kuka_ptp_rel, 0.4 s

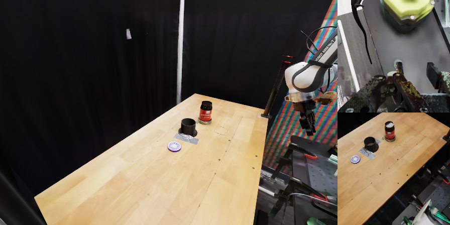R joints -22 8 -22 -156 -15 135 -17, 155 -224 53, -49 14 -86, 27 96 0, 40. Camera 363 662 460, 55 -69 -48, -78 -63 1

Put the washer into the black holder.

PTP_REL {A1 -0.87, A2 4.55, A3 0.33, A4 1.03, A5 0.57, A6 1.73, A7 -0.19}
GRIP(40.0)
